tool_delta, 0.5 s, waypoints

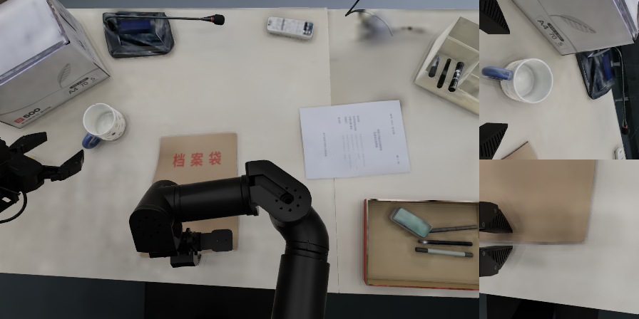R -181 953 -119, 0 99 -15, 8 -15 -99, 18. L -496 824 173, 29 72 64, 91 0 -41, 108. Camera 977, -6 99 15, 100 6 0

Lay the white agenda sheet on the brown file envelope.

R517493462500501511519 L500500500
